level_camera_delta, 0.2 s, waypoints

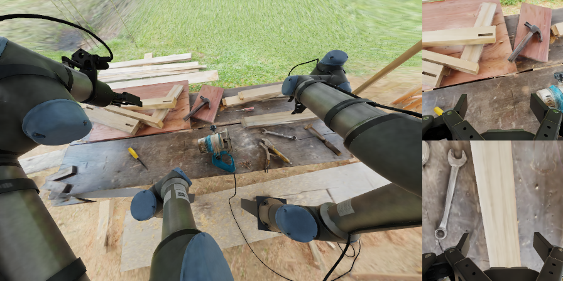R 467 622 491, 0 100 4, 1 -4 100, 88. L -344 357 328, 4 89 45, 100 -1 -7, 88. Camera 764, -5 91 41, 100 6 0

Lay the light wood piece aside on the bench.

R506552512497486500500
